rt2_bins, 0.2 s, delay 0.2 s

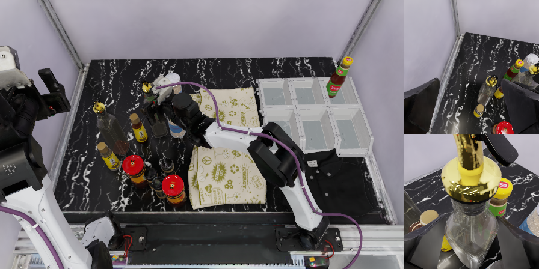R 405 201 178, 62 78 -9, 78 -62 0, 70. L 230 380 462, 96 21 -20, 22 -98 1, 86. Camera -177 6 953, 51 2 -86, 0 -100 -2

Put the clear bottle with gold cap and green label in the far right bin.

0 127 128 133 129 126 129 188 128 128 128 128 128 128 0
